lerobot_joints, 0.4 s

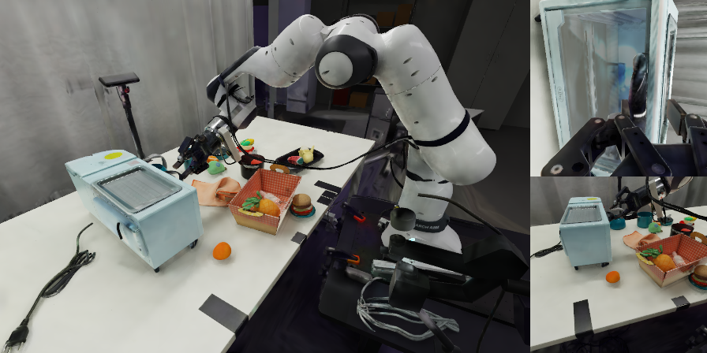R joints 18 38 -26 -98 90 99 -39, 694 175 200, 18 91 -38, 9 37 93, 45. Camera 163 689 598, 36 -78 -52, -91 -42 0
{"j1.pos": 17.6, "j2.pos": 37.8, "j3.pos": -26.3, "j4.pos": -97.7, "j5.pos": 89.8, "j6.pos": 99.2, "j7.pos": -39.4, "grip.pos": 51}

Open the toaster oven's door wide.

{"j1.pos": 18.0, "j2.pos": 39.2, "j3.pos": -26.3, "j4.pos": -96.4, "j5.pos": 90.2, "j6.pos": 101.5, "j7.pos": -39.1, "grip.pos": 51}
